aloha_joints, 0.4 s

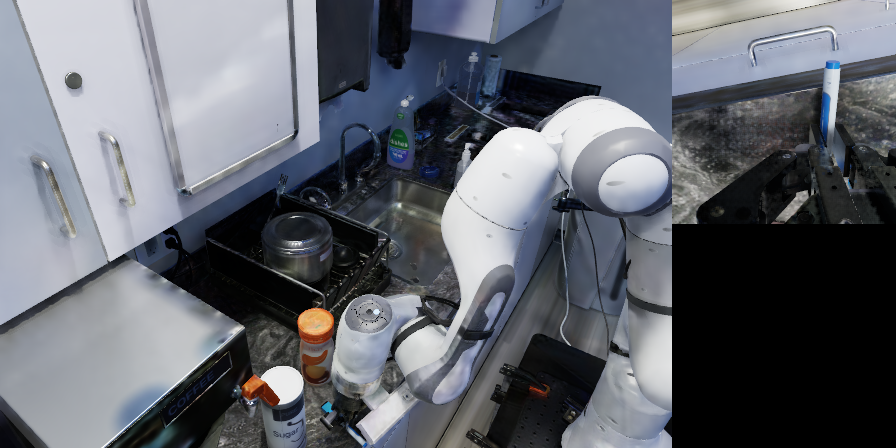R joints 10 17 15 -142 -34 163 68, 428 232 16, 13 -3 -99, 21 98 0, 12. Camera 139 688 873, 46 -68 -57, -82 -57 0
[0.181, 0.300, 0.263, -2.484, -0.598, 2.842, 1.189, 0.14]

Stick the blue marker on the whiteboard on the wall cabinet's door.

[0.149, 0.225, 0.312, -2.510, -0.517, 2.802, 1.125, 0.00]
